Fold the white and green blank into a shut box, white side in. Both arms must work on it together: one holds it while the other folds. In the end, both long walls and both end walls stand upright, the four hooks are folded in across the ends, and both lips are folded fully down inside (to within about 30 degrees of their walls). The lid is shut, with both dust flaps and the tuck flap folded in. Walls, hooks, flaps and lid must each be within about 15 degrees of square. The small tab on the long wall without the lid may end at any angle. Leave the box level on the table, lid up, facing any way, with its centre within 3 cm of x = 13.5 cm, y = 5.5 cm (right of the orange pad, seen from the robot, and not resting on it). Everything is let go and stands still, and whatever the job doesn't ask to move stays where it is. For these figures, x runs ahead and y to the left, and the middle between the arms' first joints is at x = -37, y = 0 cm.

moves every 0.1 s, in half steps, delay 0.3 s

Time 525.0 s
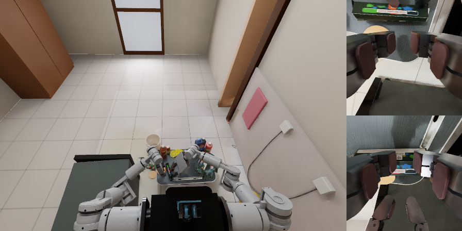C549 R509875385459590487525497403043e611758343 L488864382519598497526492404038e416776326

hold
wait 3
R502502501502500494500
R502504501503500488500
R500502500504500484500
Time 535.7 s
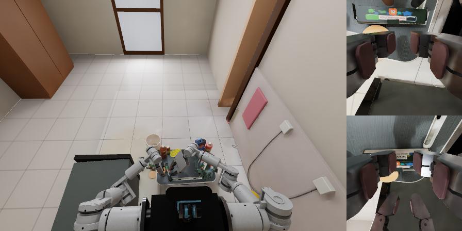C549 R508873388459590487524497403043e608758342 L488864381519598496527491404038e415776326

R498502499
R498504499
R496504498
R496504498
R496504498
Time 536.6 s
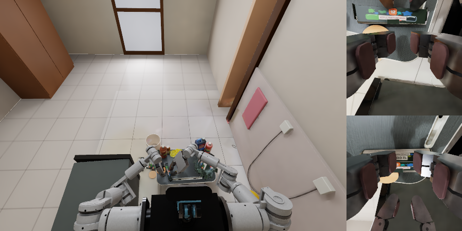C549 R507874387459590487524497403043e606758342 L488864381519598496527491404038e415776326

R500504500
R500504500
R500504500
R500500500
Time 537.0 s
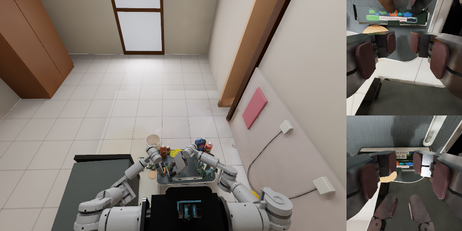C549 R506875386459590487525497403042e606757342 L488864381519598496527491404038e415776326

R500500500
hold
hold
R498500504
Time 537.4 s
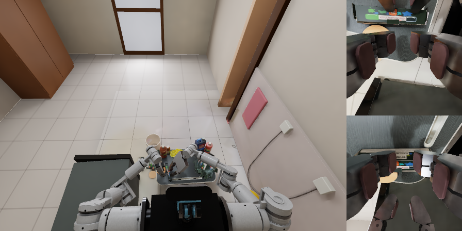C549 R506875387459590487525497403042e606757342 L488864381519598496527491404038e415776326

R500500504
R500500504
R500500504
R500500504
R498500506
R499500506
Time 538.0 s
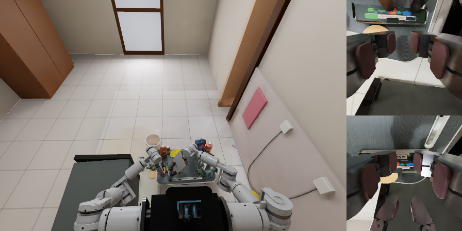C549 R506875387459590487525497403042e605757343 L488864381519598496527491404038e415776326

R499500506
hold
R501500503
R500500504
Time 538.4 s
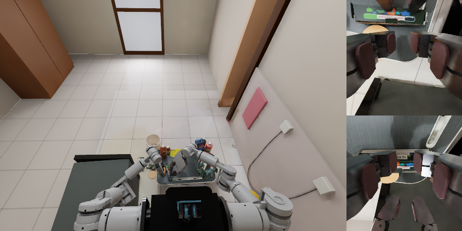C549 R506875388459590486525497403042e604756343 L488864381519598496527491404038e415776326

R498500506
R498500506
hold
hold
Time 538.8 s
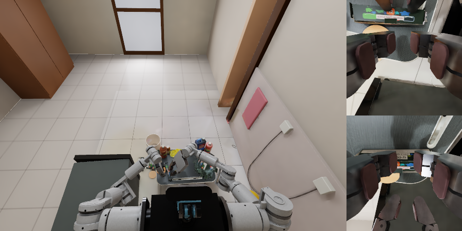C549 R506875389459590486526497403042e603756343 L488864381519598496527491404038e415776326

hold
hold
hold
R501500498
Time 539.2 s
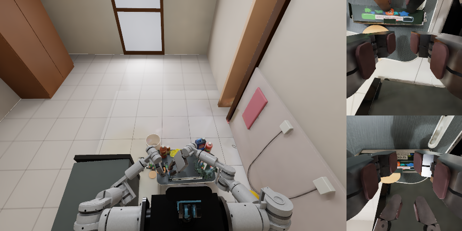C549 R506875389459590486526497403042e602755343 L488864381519598496527491404038e415776326

R502500496
R502500496
R500500496
R501500494
R502500494
R502502494
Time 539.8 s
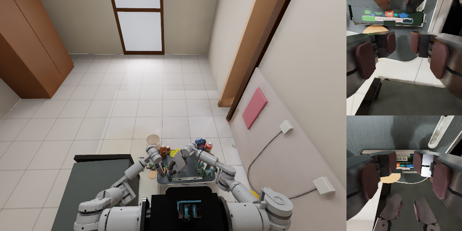C549 R506875389459590487525497403043e603756343 L488864381519598496527491404038e415776326

R502500496
R500500496
R500502496
R500500496
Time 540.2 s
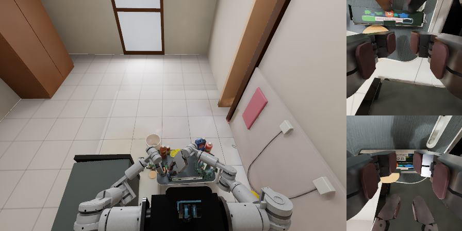C549 R506875388459590487525497403043e604756343 L488864381519598496527491404038e415776326

R502500494
R502500494
R500500496
hold
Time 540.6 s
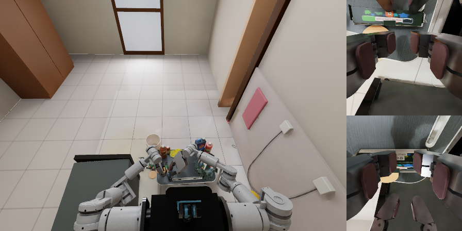C549 R506875387459590487525497403043e605757343 L488864381519598496527491404038e415776326

hold
hold
hold
R501502498
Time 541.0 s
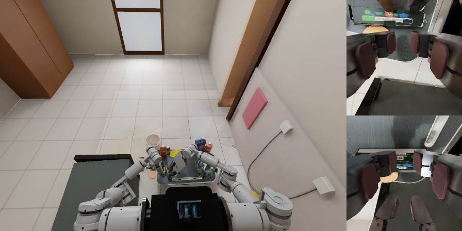C549 R506875387459590487525497403043e606757343 L488864381519598496527491404038e415776326

R503504499
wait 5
R501502498
hold
hold
hold
hold
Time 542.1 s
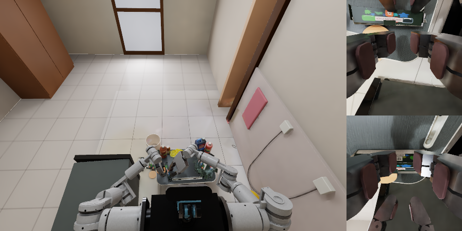C549 R506875386459590487525497403043e606757342 L488864381519598496527491404038e415776326

hold
R501502498
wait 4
R501500498
R502500496
R502500494
R501500494
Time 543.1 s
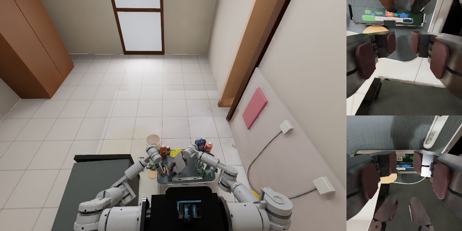C549 R506876386459590487525497403043e607758342 L488864381519598496527491404038e415776326

R500502496
R502502496
R502500496
R502500494
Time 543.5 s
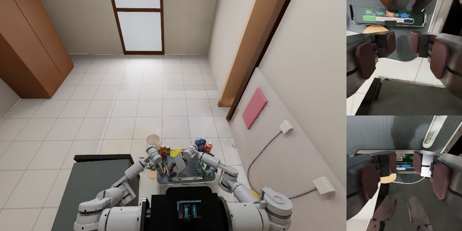C549 R506875386459590487525498403043e608758342 L488864381519598496527491404038e415776326

R502500496
R502500496
R501502494
R501502494
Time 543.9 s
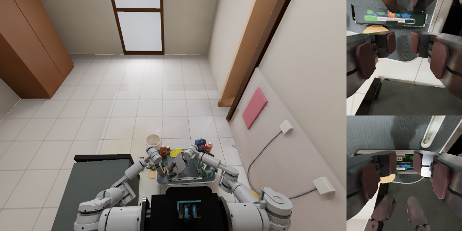C549 R507875385459590487525498403043e609759342 L488864381519598496527491404038e415776326

R502500496
hold
hold
hold
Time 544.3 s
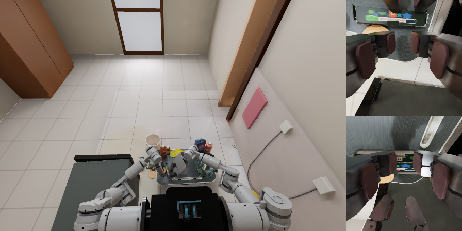C549 R507875384459590487525498403043e609759341 L488864381519598496527491404038e415776326

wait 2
L502504512503502499515
L504508521505502498515
L503508523504500500500
L502508520504500500500
L503506519505502498513
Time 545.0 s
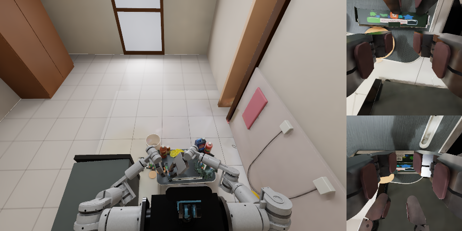C549 R507875384459590487525498403043e610759341 L488864383520598498526492404051e415776326

L503508514504502500515
L502508516504500500500
L503506514504500500500
L504504510
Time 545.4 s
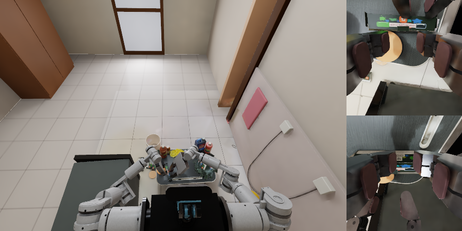C549 R507875384459590487525498403043e610759341 L489865388521598502525496403066e414776327

L502504510503502499500
L501504509
L504506506
L505506504
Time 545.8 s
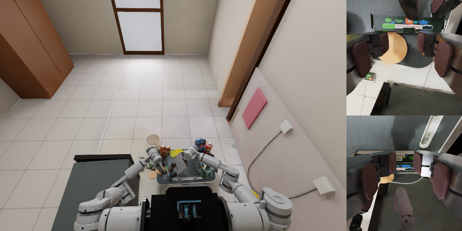C549 R507875384459590487525498403043e610759341 L489866391521598504524499403066e414776327

L506506502502500501505
L506506502
L504506502
L504504502
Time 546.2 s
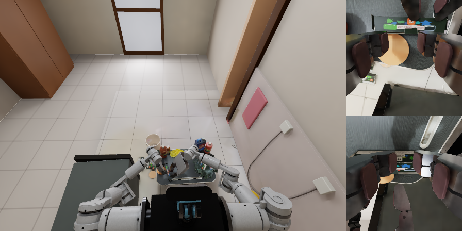C549 R507875384459590487525498403043e610759341 L489868393521598505524500403067e414776327

L504504502
L504504502
L502504501
L504502502
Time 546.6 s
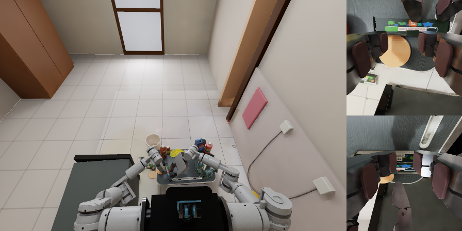C549 R507875384459590487525498403043e610759341 L490869393521598505524500403067e415776327

L504504502
L504504502
L502504501
L502504501
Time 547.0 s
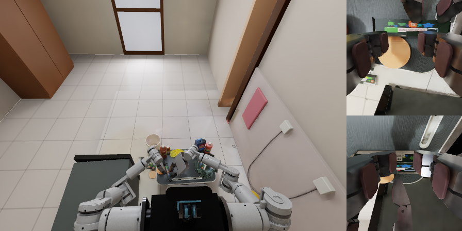C549 R507875384459590487525498403043e610759341 L491870393521598505524500403066e416776327

L502504501
L504502502
L504502502
hold
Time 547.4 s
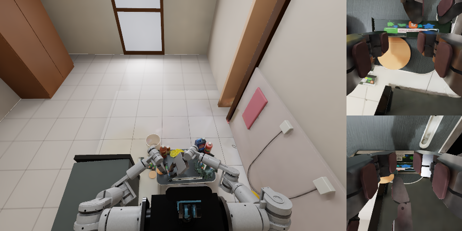C549 R507875384459590487525498403043e610759341 L491870393521598505525500403067e416776327

hold
hold
hold
hold
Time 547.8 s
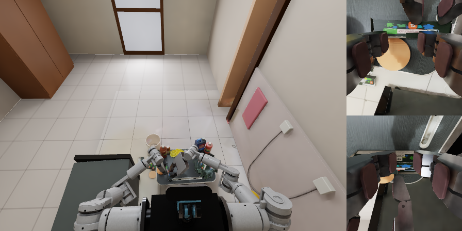C549 R507875384459590487525498403043e610759341 L492871393521598505525500403068e416776327

hold
hold
hold
hold
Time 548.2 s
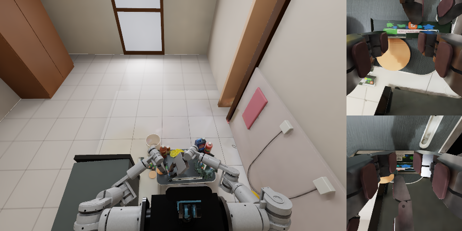C549 R507875384459590487525498403043e610759341 L492871393521598505524500403068e416776327

hold
hold
hold
hold
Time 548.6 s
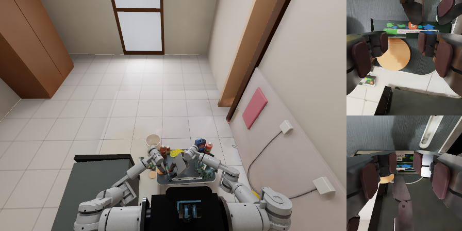C549 R507875384459590487525498403043e610759341 L492871393521598505524500403068e416776327

hold
hold
hold
hold
